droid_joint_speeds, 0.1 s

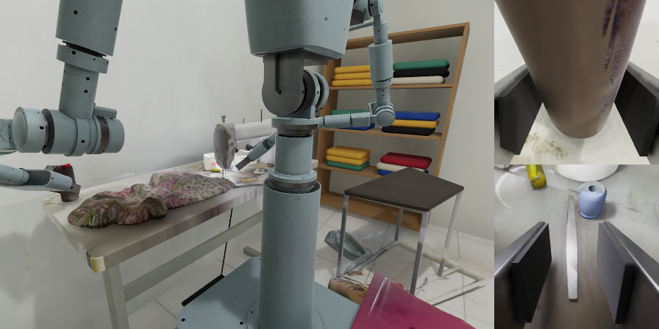R joints 85 -68 -108 -95 25 34 -8, 420 -239 32, 70 30 -65, 40 -92 1, 32. L joints -104 -78 86 -64 -71 58 84, 634 388 43, 55 -66 -51, -77 -64 0, 49. Camera -337 578 343, 63 -73 -26, -75 -66 0

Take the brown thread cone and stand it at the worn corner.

[0.00, 0.00, 0.00, 0.00, 0.00, 0.00, 0.00, 0.64, -0.02, -0.01, 0.00, 0.07, -0.02, -0.01, 0.06, 0.72]
